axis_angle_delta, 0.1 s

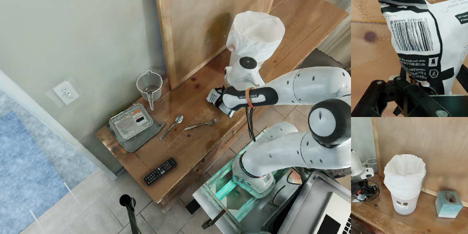R 329 -122 49, 13 3 -99, -13 99 2, 71. Camera 9 447 1073, 36 -28 -89, -64 -76 -2

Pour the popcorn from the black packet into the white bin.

position: -0.6 -0.1 -1.4; rotation: -0.23 -0.10 0.97 2.0; gripper: 3.2
